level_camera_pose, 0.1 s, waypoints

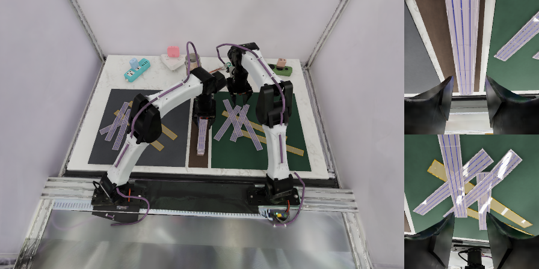R 159 774 598, 0 100 -1, 97 0 24, 44. L 1 789 489, 1 100 1, 100 -1 -7, 44. Camera 866, -1 87 49, 100 1 0
R540694399500600499597500524044 L500697372501600501600499493044

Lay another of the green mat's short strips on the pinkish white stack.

R535699399500600499597500523045 L488694372499600499600501493045
